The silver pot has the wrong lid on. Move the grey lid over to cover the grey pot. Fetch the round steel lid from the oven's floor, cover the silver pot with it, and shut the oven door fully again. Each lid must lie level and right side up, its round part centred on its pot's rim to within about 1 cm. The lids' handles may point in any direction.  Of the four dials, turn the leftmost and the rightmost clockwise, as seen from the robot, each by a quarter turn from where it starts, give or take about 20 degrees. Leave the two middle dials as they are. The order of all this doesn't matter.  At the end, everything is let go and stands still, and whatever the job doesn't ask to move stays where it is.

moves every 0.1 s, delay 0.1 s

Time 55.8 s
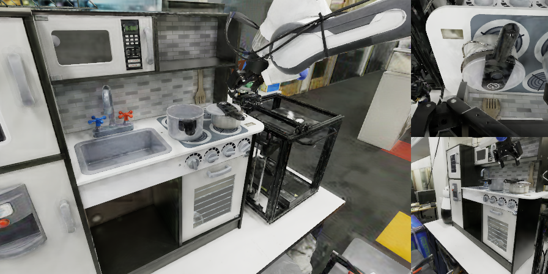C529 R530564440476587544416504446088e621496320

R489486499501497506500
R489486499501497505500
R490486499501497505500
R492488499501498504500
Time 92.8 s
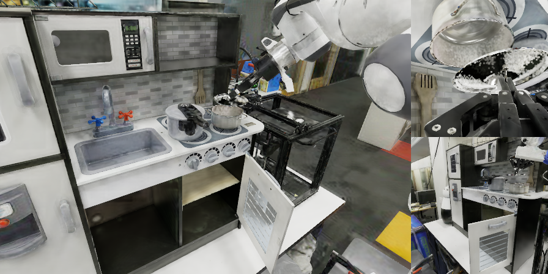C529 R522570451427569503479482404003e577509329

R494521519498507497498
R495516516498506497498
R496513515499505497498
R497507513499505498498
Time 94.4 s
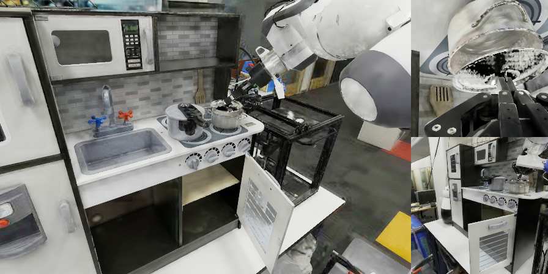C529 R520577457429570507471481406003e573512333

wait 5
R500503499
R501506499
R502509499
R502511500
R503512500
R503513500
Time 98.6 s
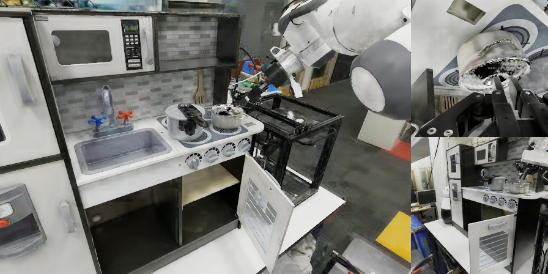C529 R536577453431573503471476407014e577509333

R543522453478502497500
R535539451477505496500
R529553450477507495500
R525565451477510492494
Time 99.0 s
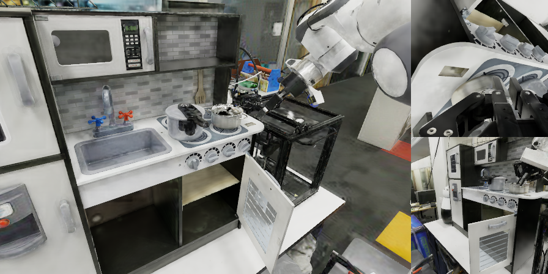C529 R549586442433574491467460414014e583506332

R524572453478512490494e491504497
R526572461481513487493e486507497
R528571469485514484500
R531565476488515482495
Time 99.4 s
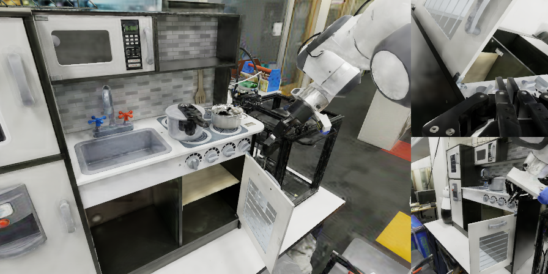C529 R557606429437576483456447428007e581507331

R534561481491515480500
R534554486493515480500
R531548490495514481500e473517497
R521538493496512484500e477515496
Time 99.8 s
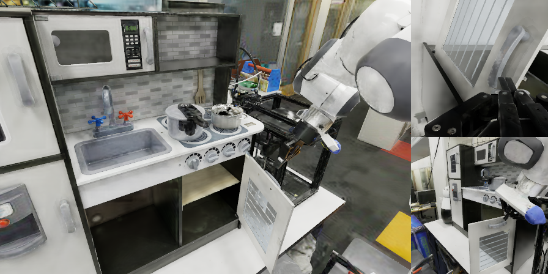C529 R566623422448584484439450439003e576510330

R512531494497510487500
R497519494498507491490
R486512494499505494497
R475507490499500495498
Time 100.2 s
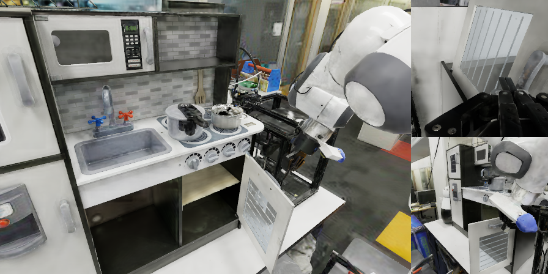C529 R569632418455588485430455445001e572512328

R468504486499496496500
R461503484500493498500
R455502483500492499500e498499482
R450502486501494501500e500499485
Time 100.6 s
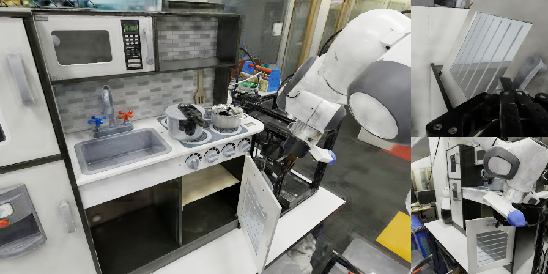C529 R560633413458589482433456441000e570513323

R447502490502496503500
R443500497503499505500
R442499503503501507500
R442497511505503509500
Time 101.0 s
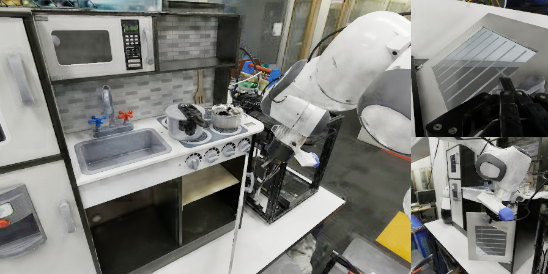C529 R546634409457588482438457435000e569513318

R442496517506505510500
R450495520506507510500e505497508
R456495521507507509500e504497508
R465495521506507508500
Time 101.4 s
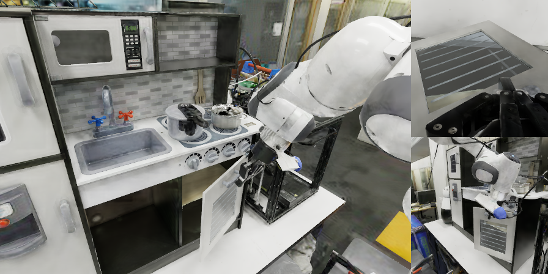C529 R531634411449586490439456434000e568514317

R470494520506507508500
R476495519505506507500
R479495518505504506500
R483496516504503505500
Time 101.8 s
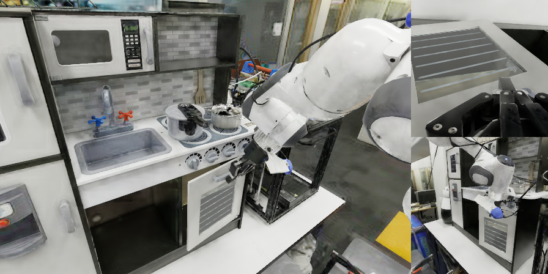C529 R523634415444583498437456436000e568514316

R485497515504503504500
R489497513503502503500
R492498511502501502500
R494498509
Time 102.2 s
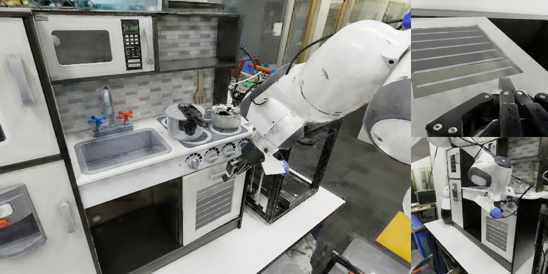C529 R520633417442581503436457436000e567514316

R494498508
R494498508
R494498508
R495498507
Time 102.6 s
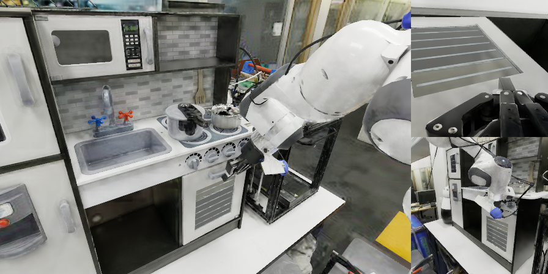C529 R520633417442581503436457436000e567514316

R497498506
R498499503
hold
hold
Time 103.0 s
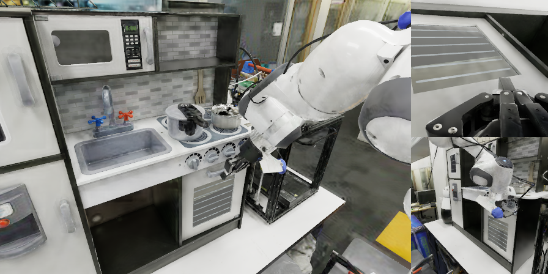C529 R519633419441581503437457436000e567514318

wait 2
R505499491
R510499483
R517497472500500500514
R523495461499500501514
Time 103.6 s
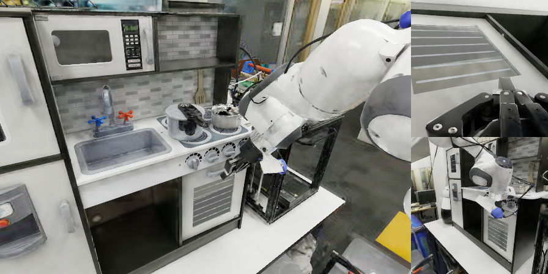C529 R520633418441581504437457436001e568514317

R524492459499500501529
R523490459498499501519
R520491465498499500529e537478482
R519492470498499500520e531484483
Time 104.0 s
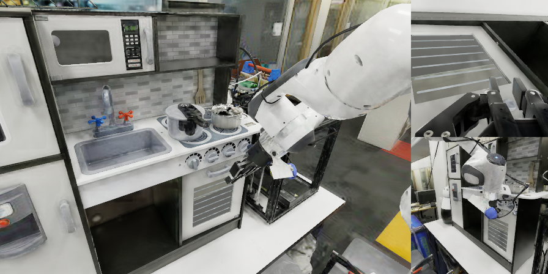C529 R525630410440580505437457436028e575509311

R516494475498499499518
R514495479498499499508
R511498485499499498507
R509499489
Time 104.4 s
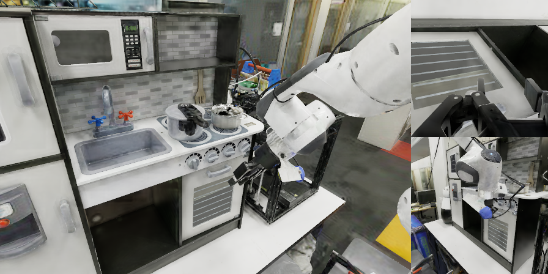C529 R528628404439579504437456436051e581505308

R507500492
R507500494
R507500495
R506499496
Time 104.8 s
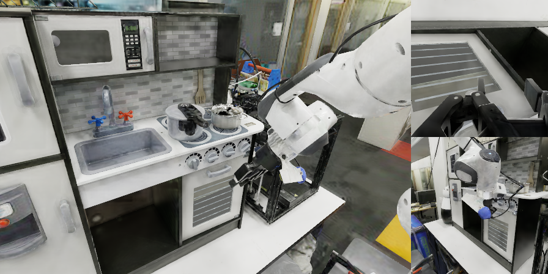C529 R528628403439580504437456436051e582505307

R505499496
R503500497
R502500498
hold
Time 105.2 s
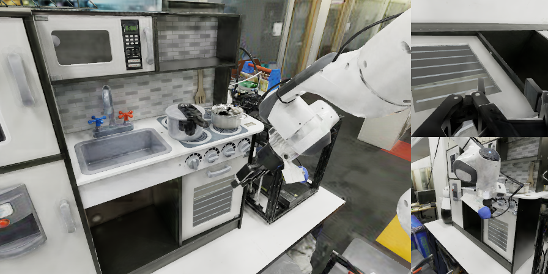C529 R529628402440580503437456435051e583505306

hold
hold
hold
hold
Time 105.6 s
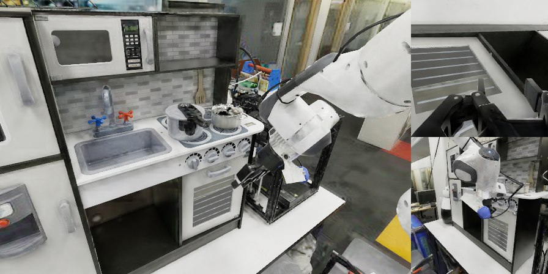C529 R530628402441581503437456436051e583505306

hold
hold
hold
hold
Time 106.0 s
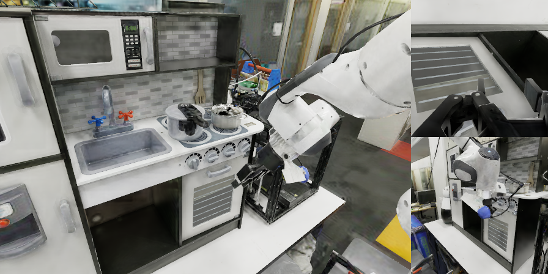C529 R530628402441581504436457436051e583505305

hold
hold
hold
hold
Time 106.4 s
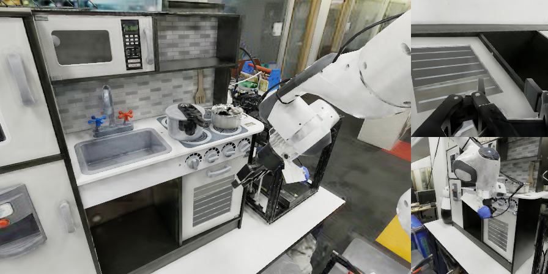C529 R530628402441581504436457436051e583505305

hold
hold
hold
hold
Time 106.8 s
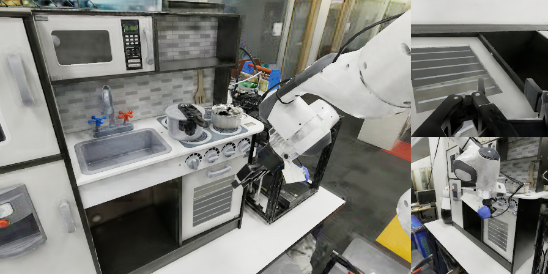C529 R530628402441581504437457436051e583505305

hold
hold
hold
hold
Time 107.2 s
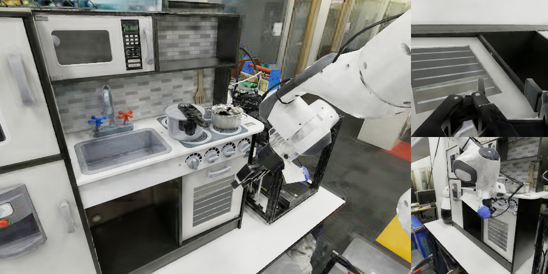C529 R530628402441581503437456436051e583505305

done
